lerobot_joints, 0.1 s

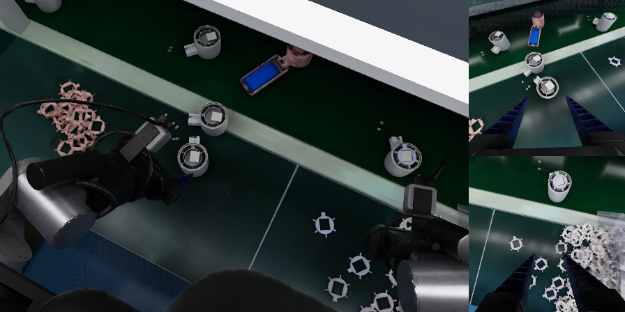R joints -18 -20 12 -128 -20 106 -76, 360 -178 88, 41 10 -91, 26 -96 1, 57. L joints 22 29 5 -142 35 63 96, 313 240 96, 66 -25 -71, -36 -93 0, 82. Camera 133 24 839, 30 15 -94, 45 -90 0
{"right_j1.pos": -17.8, "right_j2.pos": -20.0, "right_j3.pos": 11.6, "right_j4.pos": -127.8, "right_j5.pos": -19.6, "right_j6.pos": 106.4, "right_j7.pos": -76.4, "right_grip.pos": 55, "left_j1.pos": 22.2, "left_j2.pos": 29.4, "left_j3.pos": 4.5, "left_j4.pos": -141.6, "left_j5.pos": 35.1, "left_j6.pos": 63.5, "left_j7.pos": 96.1, "left_grip.pos": 79}

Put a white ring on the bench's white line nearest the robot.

{"right_j1.pos": -25.1, "right_j2.pos": -30.1, "right_j3.pos": 23.5, "right_j4.pos": -123.2, "right_j5.pos": -32.0, "right_j6.pos": 109.6, "right_j7.pos": -62.7, "right_grip.pos": 54, "left_j1.pos": 22.2, "left_j2.pos": 29.4, "left_j3.pos": 4.5, "left_j4.pos": -141.6, "left_j5.pos": 35.1, "left_j6.pos": 63.4, "left_j7.pos": 96.1, "left_grip.pos": 79}
